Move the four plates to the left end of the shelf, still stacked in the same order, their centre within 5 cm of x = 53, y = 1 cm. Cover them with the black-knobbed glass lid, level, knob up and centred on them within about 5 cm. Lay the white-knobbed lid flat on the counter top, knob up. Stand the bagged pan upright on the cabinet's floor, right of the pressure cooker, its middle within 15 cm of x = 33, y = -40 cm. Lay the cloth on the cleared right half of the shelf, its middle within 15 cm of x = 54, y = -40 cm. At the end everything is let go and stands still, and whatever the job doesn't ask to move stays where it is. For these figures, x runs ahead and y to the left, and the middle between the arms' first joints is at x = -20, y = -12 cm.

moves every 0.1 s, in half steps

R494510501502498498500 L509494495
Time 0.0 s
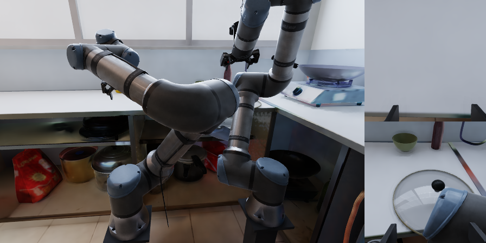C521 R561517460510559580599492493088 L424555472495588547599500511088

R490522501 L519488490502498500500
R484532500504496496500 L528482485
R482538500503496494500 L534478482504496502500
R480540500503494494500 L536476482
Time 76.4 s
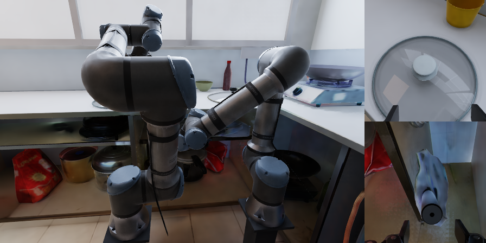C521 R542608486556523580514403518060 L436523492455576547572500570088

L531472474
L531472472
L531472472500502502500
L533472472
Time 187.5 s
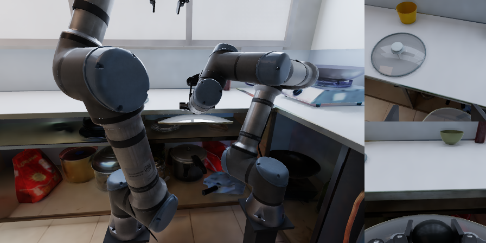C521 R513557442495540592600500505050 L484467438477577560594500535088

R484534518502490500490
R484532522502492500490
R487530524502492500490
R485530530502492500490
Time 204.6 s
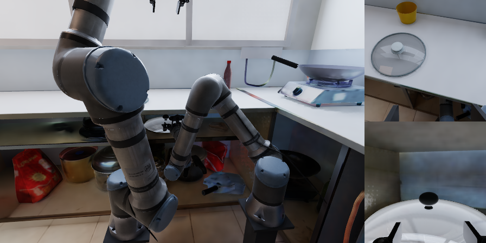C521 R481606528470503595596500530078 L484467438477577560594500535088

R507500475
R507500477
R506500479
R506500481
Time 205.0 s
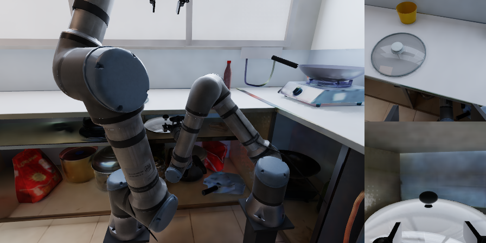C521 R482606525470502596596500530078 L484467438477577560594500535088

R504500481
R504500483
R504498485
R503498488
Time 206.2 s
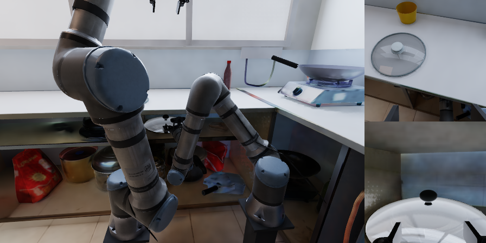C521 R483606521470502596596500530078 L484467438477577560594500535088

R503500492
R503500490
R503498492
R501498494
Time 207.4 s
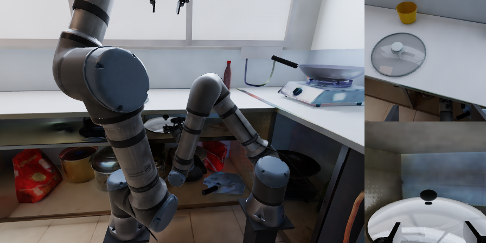C521 R483605520470502595596500530078 L484467438477577560594500535088

hold
hold
hold
hold
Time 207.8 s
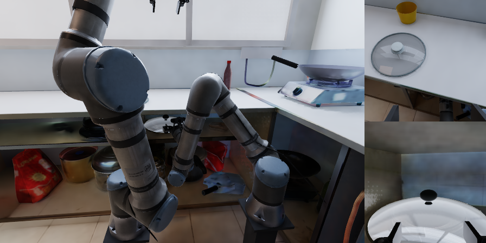C521 R483605520470502595596500530078 L484467438477577560594500535088

done
